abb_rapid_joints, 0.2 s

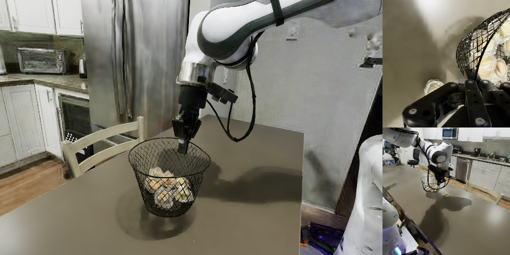R joints 7 -14 -3 -131 17 118 -3, 475 94 150, 1 28 -96, 1 96 28, 3. Camera 227 567 400, 41 -85 -33, -89 -45 6
MoveAbsJ [7.2,-13.6,-3.3,-130.6,17.5,117.5,-2.8], vmax, fine, tool0;
g_MoveTo 3.4;

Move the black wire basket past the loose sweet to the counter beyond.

MoveAbsJ [6.9,-14.0,-3.3,-130.3,17.1,116.7,-2.7], vmax, fine, tool0;
g_MoveTo 0.3;
